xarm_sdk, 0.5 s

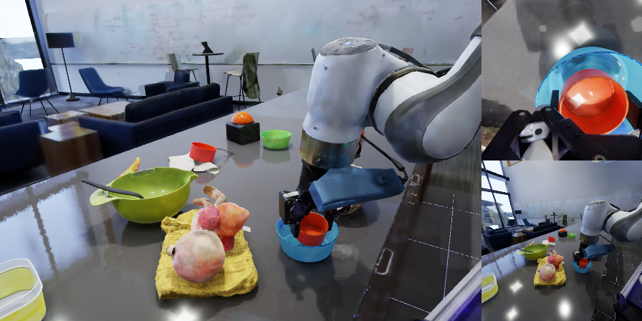R 300 282 50, 19 -8 -98, 37 93 -1, 62. Camera -28 686 399, 75 -55 -37, -60 -80 -4
arm.set_servo_cartesian([300.1, 281.9, 50.0, -179.6, 11.6, 158.2])
arm.set_gripper_position(631)

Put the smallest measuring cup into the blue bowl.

arm.set_servo_cartesian([300.0, 284.4, 31.9, -179.8, 11.6, 158.2])
arm.set_gripper_position(222)
